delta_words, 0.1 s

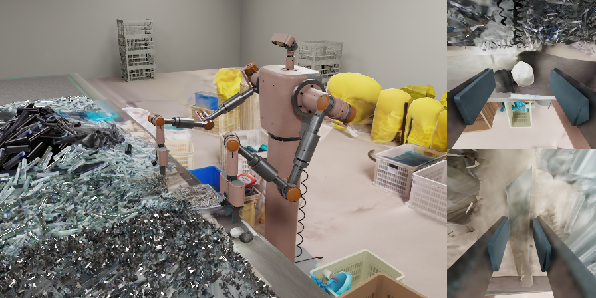R -326 854 1951, 0 100 0, -33 0 94, 26. L 31 768 1352, -1 100 0, -42 0 91, 59. Camera 844, 0 34 94, 100 0 0

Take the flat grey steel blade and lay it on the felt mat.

R right 13 up 27 tipaway 0 close 26 L left 9 up 8 away 25 ccw 8 close 16
